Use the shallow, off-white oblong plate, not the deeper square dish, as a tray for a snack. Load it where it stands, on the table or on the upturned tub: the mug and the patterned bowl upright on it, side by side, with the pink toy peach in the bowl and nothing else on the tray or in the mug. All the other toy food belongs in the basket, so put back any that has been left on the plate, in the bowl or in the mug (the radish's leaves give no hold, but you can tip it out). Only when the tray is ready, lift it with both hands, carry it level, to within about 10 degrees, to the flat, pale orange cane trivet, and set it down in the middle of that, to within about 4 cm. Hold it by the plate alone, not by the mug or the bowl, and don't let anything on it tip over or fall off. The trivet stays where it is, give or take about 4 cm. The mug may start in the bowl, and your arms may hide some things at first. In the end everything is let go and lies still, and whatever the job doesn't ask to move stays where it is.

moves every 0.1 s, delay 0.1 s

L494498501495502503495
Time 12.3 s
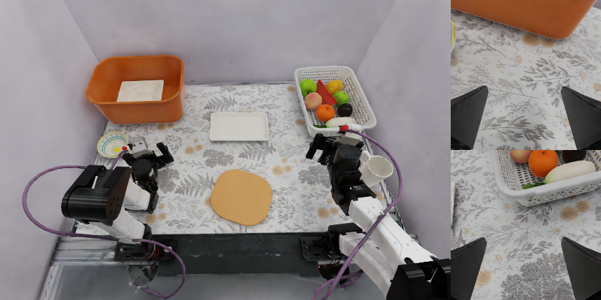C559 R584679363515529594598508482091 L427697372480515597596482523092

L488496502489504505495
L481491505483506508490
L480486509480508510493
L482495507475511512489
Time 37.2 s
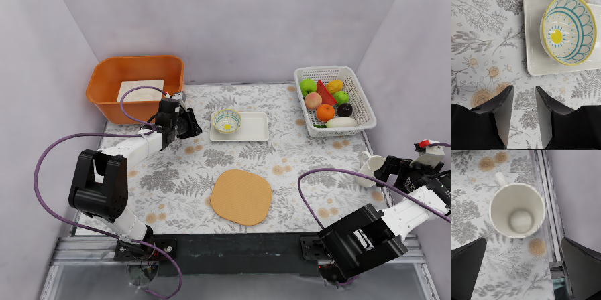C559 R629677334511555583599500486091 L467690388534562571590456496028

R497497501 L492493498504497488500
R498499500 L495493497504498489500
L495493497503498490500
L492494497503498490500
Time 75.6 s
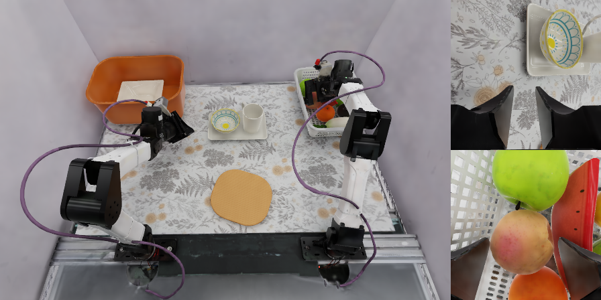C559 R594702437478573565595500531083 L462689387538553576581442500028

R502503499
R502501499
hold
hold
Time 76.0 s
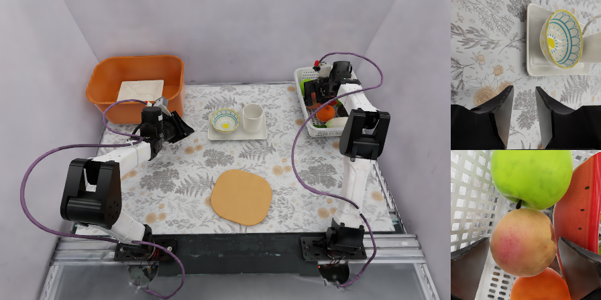C559 R594703436479573565595501530083 L462689387538553576581442500028

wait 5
R500500502
R499501503
R499500503500499500460
R500499503500499500460
R500495503501499500460
R500495502501499500460
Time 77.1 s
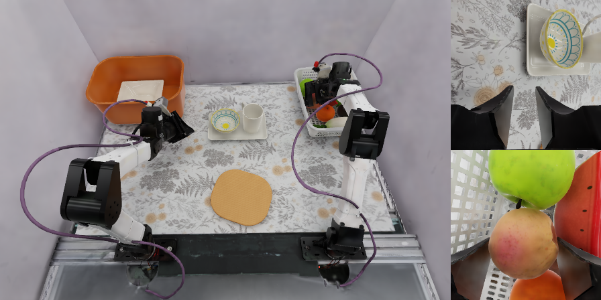C559 R594705437479574564595501530073 L462689387538553576581442500028

R499495502500499500460
R499495502
R499496501
R500488498
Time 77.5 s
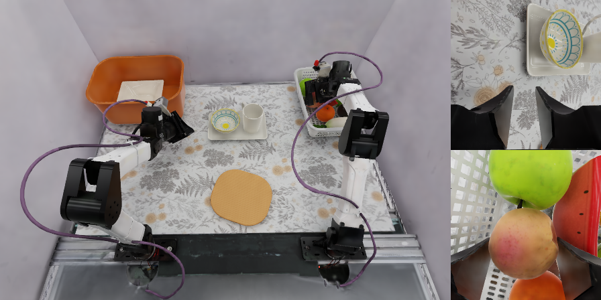C559 R594703438479573565595501530073 L462689387538553576581442500028

R500479496
R501463495
R501450494
R501441491
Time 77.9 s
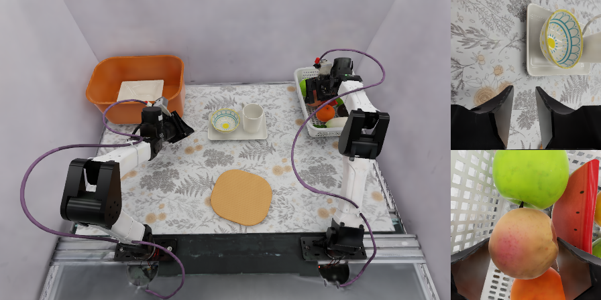C559 R594696437479574564595501530073 L462689387538553576581442500028

R500437489
R495436480501500500490
R491437473501501501490
R480445458500504501490
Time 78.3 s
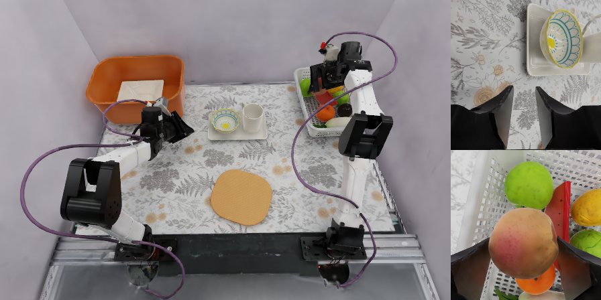C559 R593681434479573565595500530073 L462689387538553576581442500028

R471440450502506501490
R465442452505508500490
R461442465509507499490
R464452475511508499490
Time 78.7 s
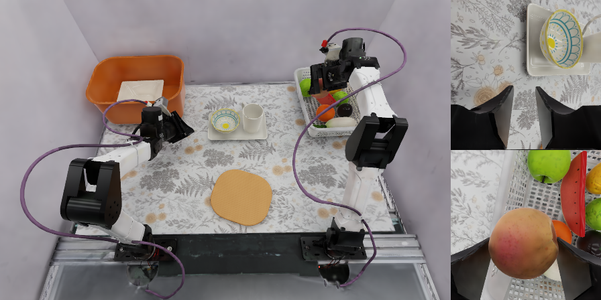C559 R582666419481573565596501527073 L462689387538553576581442500028

R478470485508508500490
R479480486506509500490
R475481486506510500490
R467479482507510500490
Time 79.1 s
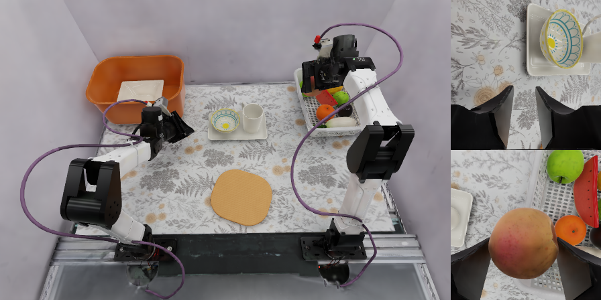C559 R576664415484573567597501523073 L462689387538553576581442500028

R470476485508508500490
R469473488510508500490
R471477491510510500490
R466484488509511500490
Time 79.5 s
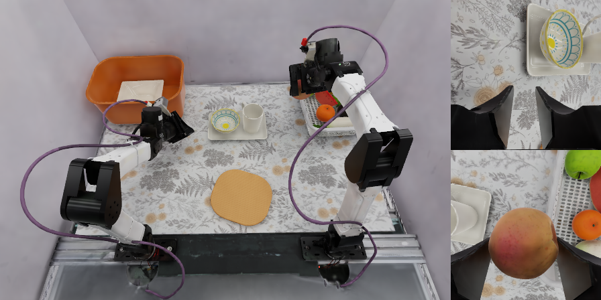C559 R564661410487571569598499519073 L462689387538553576581442500028

R471486490508509501490
R470485490508509501490
R472482492509510501490
R467482490509511501490
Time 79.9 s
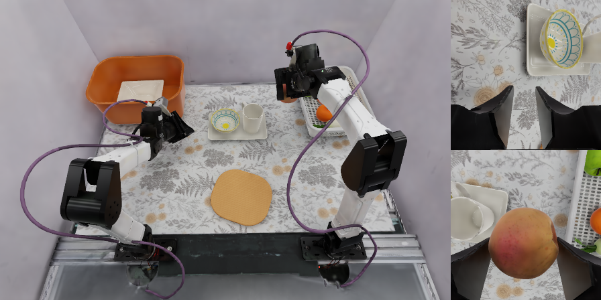C559 R551662407490570571599498515073 L462689387538553576581442500028

R472483491509509501490
R471484489509510501490
R473484490509511501490
R468484489509512501490
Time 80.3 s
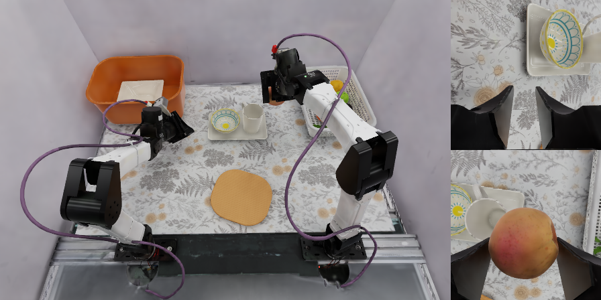C559 R541662404493568573599497512073 L462689387538553576581442500028

R473484491508510501490
R472485492508510502490
R473485494508512501490
R467488492508512501490
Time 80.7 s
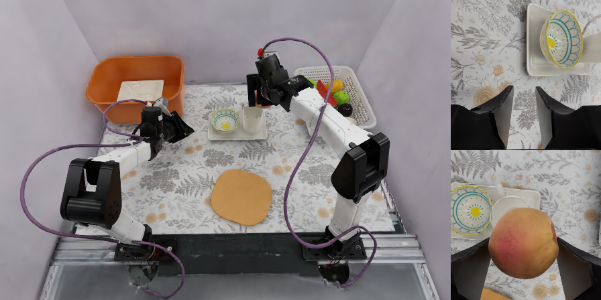C559 R528658400495563577600498507073 L462689387538553576581442500028

R472494493506510500490
R472499491504510499490
R475500493504512499490
R469497492505513499490
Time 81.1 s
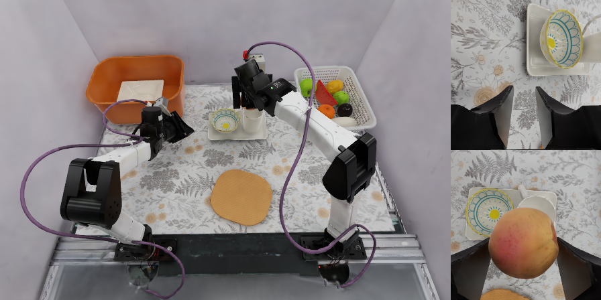C559 R516658397498561579600499503073 L462689387538553576581442500028

R475498492505511499490
R475505493505511499490
R478511498505512498490
R474515502506514498490
